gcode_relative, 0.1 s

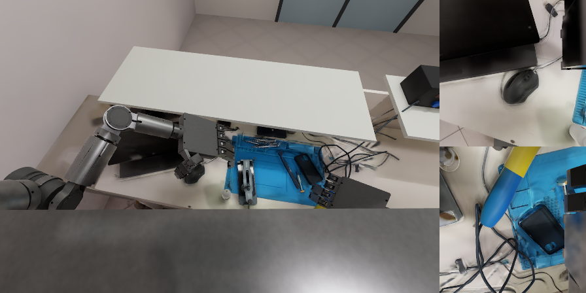R 169 -424 99, 25 -35 -90, -94 -32 -14, 77, tips -105 -34 153, -146 -114 150, -125 -136 152, -51 -80 43, -35 -101 41. L 293 93 199, -5 50 -86, 71 -59 -38, 164, tips -105 7 160, -199 181 113, -177 206 114, -47 84 40, -29 104 39. Base. Camera 37 0 799, 47 0 -88, 0 -100 -1

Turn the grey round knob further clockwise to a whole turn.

T1 G91 G1 X-1.5 Y-0.4 Z3.3 A-0.3 B-0.3 C0.5 S74.5
T2 G91 G1 X0.0 Y0.0 Z0.0 A0.0 B0.0 C0.0 S161.8
